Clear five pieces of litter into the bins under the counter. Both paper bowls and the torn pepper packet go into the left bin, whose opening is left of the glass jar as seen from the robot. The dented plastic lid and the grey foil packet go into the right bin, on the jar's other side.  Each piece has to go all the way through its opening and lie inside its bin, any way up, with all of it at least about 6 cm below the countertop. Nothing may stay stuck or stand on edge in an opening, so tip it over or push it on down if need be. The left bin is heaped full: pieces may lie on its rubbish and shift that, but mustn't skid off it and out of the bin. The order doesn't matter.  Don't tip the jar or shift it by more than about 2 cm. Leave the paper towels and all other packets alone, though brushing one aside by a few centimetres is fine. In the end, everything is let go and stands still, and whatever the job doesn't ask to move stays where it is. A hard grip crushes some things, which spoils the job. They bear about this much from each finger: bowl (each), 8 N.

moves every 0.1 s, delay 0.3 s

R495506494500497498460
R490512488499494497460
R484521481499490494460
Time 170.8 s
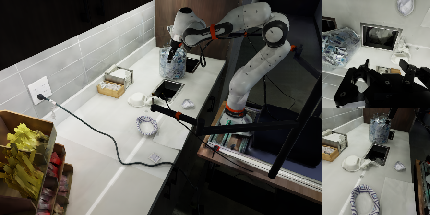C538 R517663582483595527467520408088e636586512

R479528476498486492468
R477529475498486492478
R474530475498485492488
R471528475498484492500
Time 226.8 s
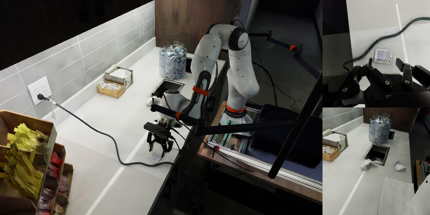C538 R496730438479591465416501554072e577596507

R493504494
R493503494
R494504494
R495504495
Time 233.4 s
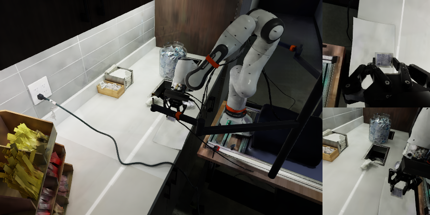C538 R518714495482594472405491530054e623583518

R511494537504492503490
R512494539505492503490
R514495545505491503490
R511495537504493502490
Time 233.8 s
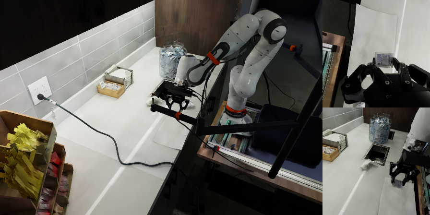C538 R523714506482595473404489525054e629584518

R511494538504492502490
R512494540505492503490
R513494546505491503490
R511495538504492503490
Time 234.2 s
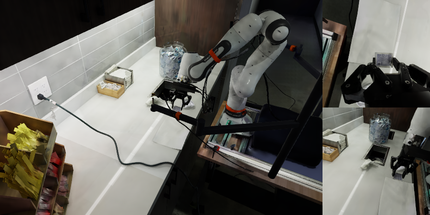C538 R527714517482595474403487520054e634585518

R511495539504492502490e510503493
R512495541505492502490e508503492
R514495547505491502490
R510495539505492502490
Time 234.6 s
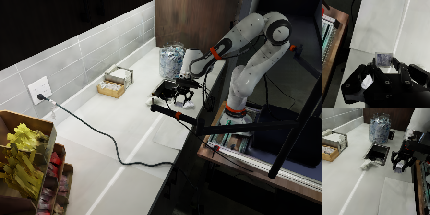C538 R531713528482595476402485515054e638586517

R511495540504492502490
R512495541505492502490
R514496547505491502490
R511496539505493502490
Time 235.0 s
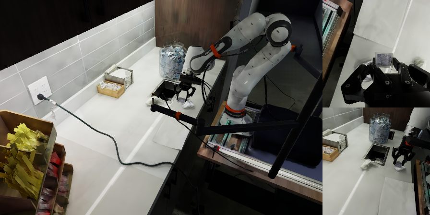C538 R535713538481596477402483509054e640586515

R512496541504493502490
R512495544505492502490
R514495550505491502490
R510494542505492501490
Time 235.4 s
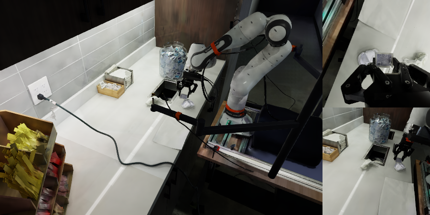C538 R540713549481596479402481503054e640587515

R510494544505492501490
R510494547505492501490
R512495553505491501490
R509496546504493500490e482495509
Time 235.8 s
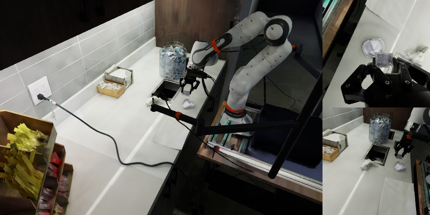C538 R545713559480596481402479498054e641587515

R510498548504492499490e478494512
R512499551505492499490
R514500557505491499490
R512500549504493498490
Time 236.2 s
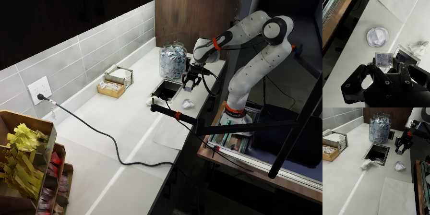C538 R548711569477596482403476492054e640587515

R512500551504492498490
R513501554505492498490
R516501559505491498490
R514501551505492497490
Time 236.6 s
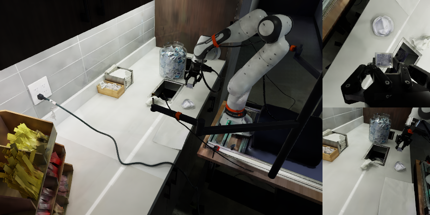C538 R552711580476596484404474487054e637586517

R516502552505492497490
R517502555505492497490
R519502560505491498490
R517502552505493497490
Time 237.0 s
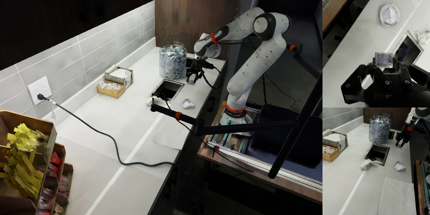C538 R556711591476596485406473481054e634585521

R517502553505492497490
R517502555505492497490
R519502560505491497490
R516503552504493497490
